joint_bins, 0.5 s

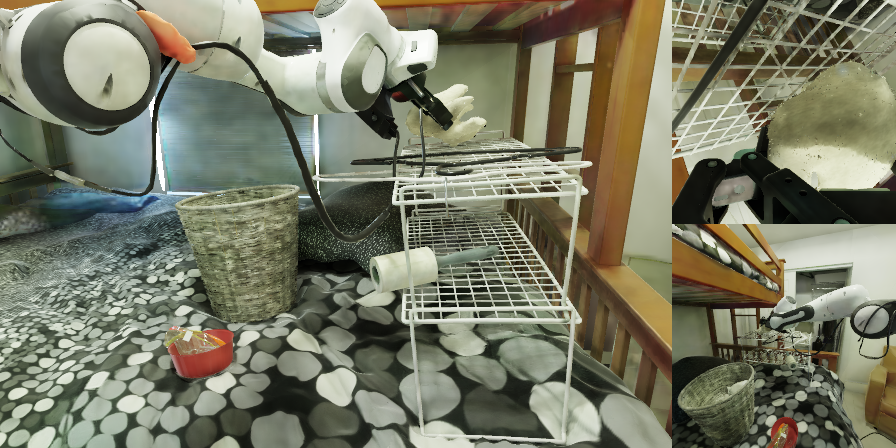R joints 9 52 2 -52 -7 162 33, 953 172 430, 83 14 -55, 11 91 40, 80. Camera 227 -480 506, 56 77 -30, 81 -59 -2

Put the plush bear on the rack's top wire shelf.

130 128 125 130 132 126 126 115
